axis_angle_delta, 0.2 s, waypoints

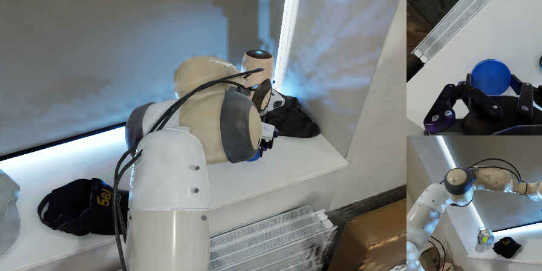R 640 -356 62, -2 0 -100, 55 84 -1, 77. Camera -185 1 907, 73 -19 -66, -25 -97 0

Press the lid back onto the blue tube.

position: 0.1 0.4 8.0; rotation: -0.29 0.02 -0.96 0.7; gripper: 6.0
